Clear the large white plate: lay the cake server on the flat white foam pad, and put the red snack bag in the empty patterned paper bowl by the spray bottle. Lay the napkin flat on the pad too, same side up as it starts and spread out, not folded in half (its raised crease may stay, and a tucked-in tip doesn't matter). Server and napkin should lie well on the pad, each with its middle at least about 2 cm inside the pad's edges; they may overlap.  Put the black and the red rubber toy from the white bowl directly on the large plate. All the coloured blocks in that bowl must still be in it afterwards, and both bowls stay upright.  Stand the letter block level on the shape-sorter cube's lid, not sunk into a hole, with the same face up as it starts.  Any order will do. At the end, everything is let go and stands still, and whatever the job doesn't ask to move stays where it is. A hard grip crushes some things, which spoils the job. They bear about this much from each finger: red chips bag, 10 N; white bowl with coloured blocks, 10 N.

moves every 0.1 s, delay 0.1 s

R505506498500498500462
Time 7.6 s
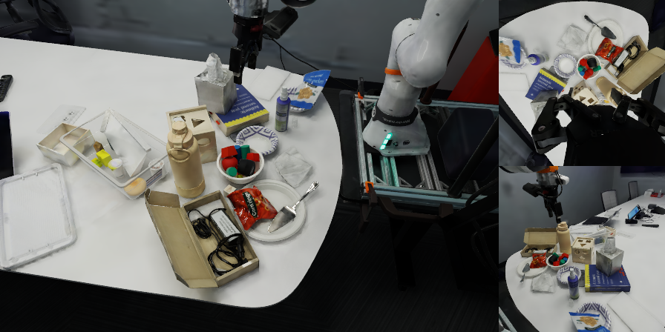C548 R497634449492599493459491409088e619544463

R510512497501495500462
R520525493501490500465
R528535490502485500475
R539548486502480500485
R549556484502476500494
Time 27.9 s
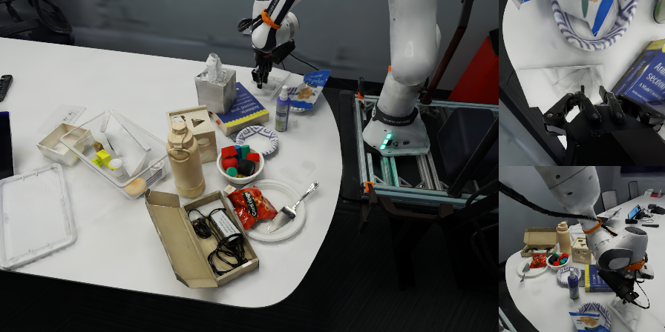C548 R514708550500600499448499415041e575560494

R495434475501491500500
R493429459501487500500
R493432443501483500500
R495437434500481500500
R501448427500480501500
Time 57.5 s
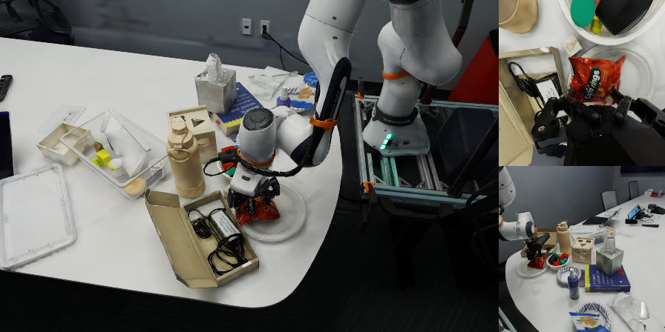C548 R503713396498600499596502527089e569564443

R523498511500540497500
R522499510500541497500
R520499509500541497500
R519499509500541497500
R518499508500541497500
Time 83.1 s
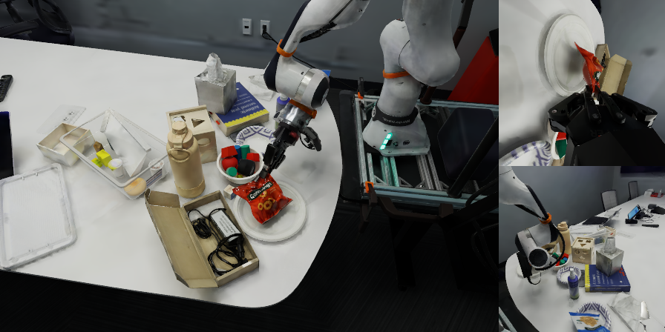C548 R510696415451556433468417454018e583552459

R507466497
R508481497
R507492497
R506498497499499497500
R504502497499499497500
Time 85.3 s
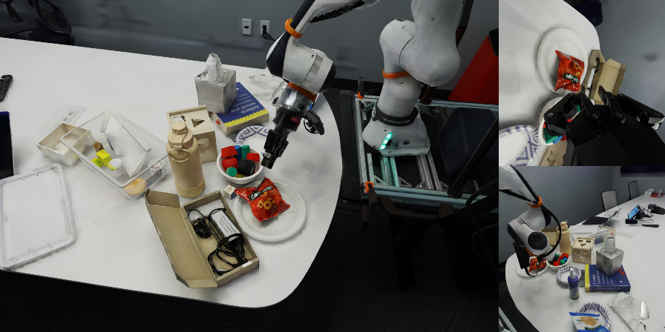C548 R512685415460562433466422447037e596546462

R501491499515486491500
R501492499516485491500
R502494498516484492500
R502497498516484492500
R502500497517483494540
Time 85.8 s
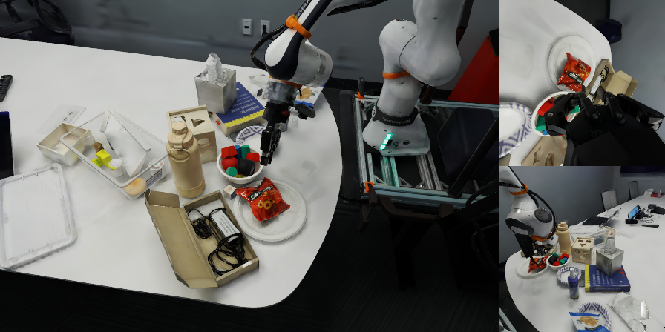C548 R511682415481579442471439426037e599546462

R502502497517483494540
R501504496517483495540
R501507495517482496540
R500510493516481496531
R500514493516480496521
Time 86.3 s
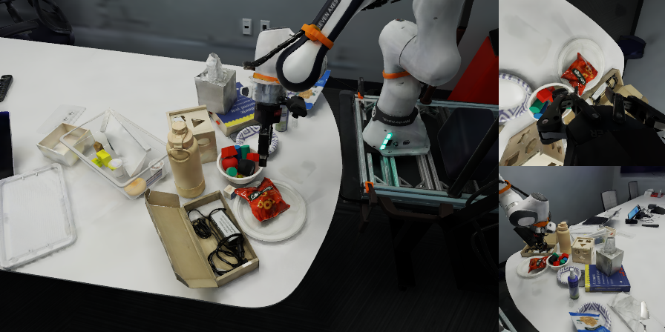C548 R510680413495591459489459409072e599546461

R499516492515480496512
R498518493515480497500
R497518492515480498500
R497519492515481498500
R497519493513482498500
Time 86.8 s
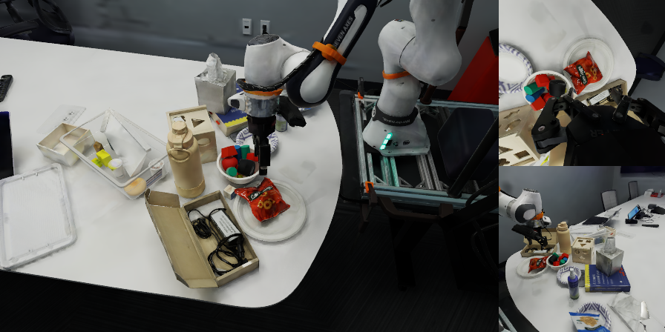C548 R507681409500598478514479403089e594548458

R497518495512484499500
R498517498511486498500
R499516500510487498500
R500515501509490498500
R501515502508491497500
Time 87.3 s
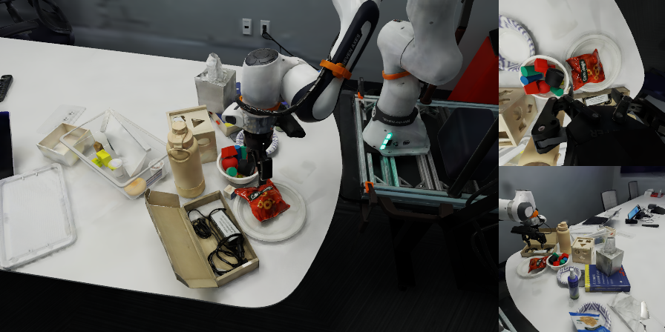C548 R504684404498600491534492406089e589550454

R502514504507493497500
R503513506506494497500
R503512507506496496500
R504511508505497496500
R504511509504498496500
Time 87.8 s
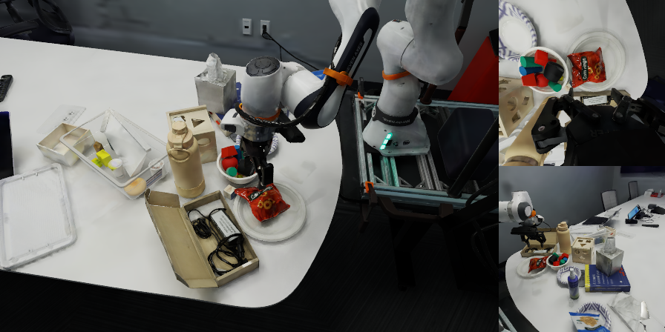C548 R503685402496600496542498409089e587551453

R505511510504499496500
R505510510504500495500
R505510510503500495500
R506510510503500495500
R504509509503500496500
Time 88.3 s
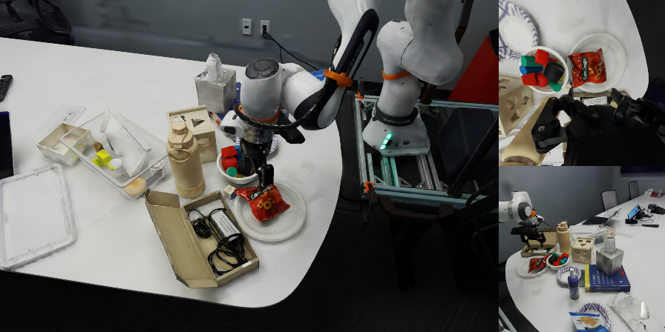C548 R504686403497600498543499410089e587551452

R502506507
R500503504
hold
hold
hold
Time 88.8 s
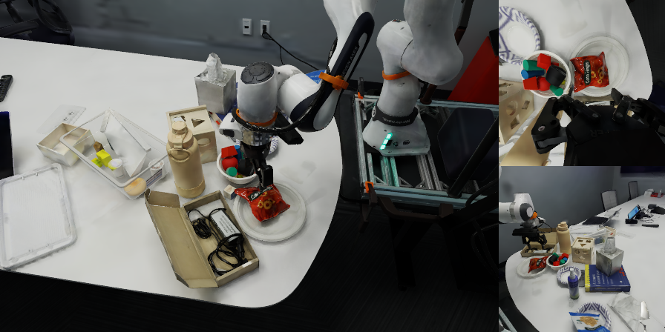C548 R504688405500600500542500409089e585552451

hold
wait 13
R500502498501498502500
R499506497503496503500
R497514493507493505500
R495522490510490508500
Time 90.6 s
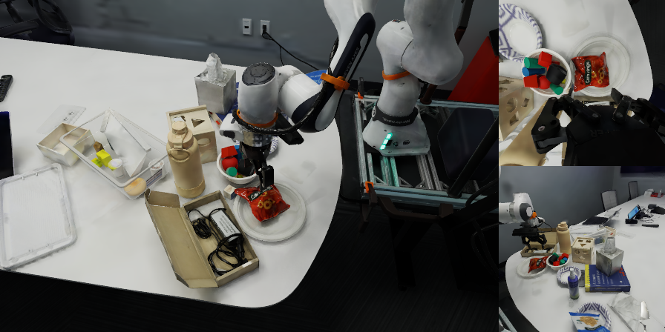C548 R504688405499600502546503411089e585552451

R492532485513488510500
R490540480514485512500
R488546479513486511500
R487550480512488510500
R488548484507493507500
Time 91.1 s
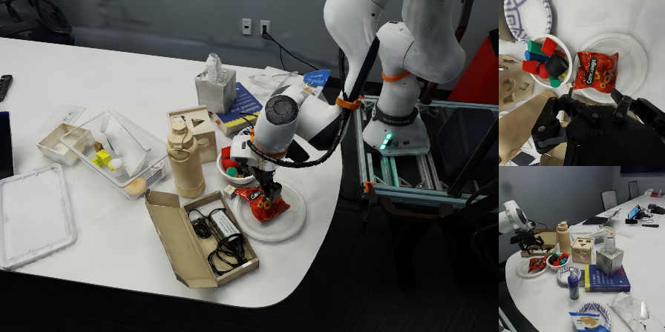C548 R504697401485597519562524425089e582556444

R489546488503498504500
R492539492
R494533494
R495526494
R497521493498502502500
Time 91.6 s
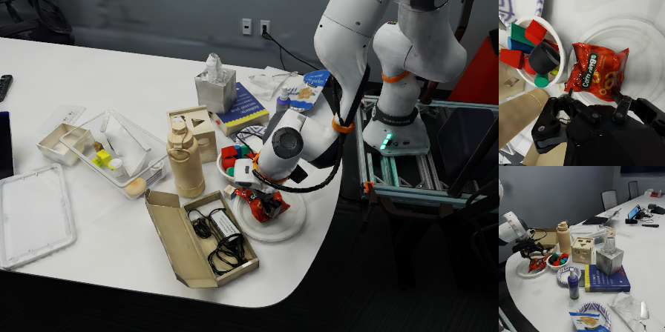C548 R502710400481595524565530430089e576563436

R498515493498502502500
R498512493
R498500494498502501500
R498490495497503500500
R500469498492507497500
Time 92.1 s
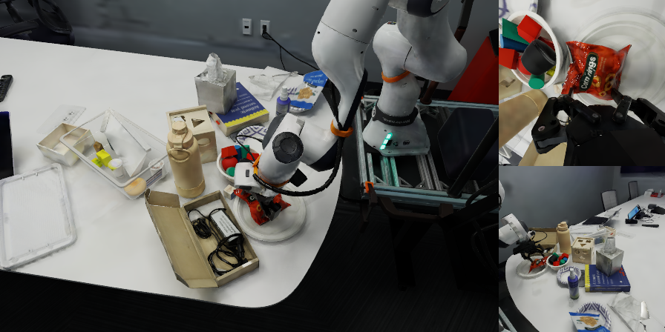C548 R502712399480595523565531430089e575564435

R504450503487512492500
R508441508484514489500
R511439513482514487500
R514451513484512489500
R516464510487510490500
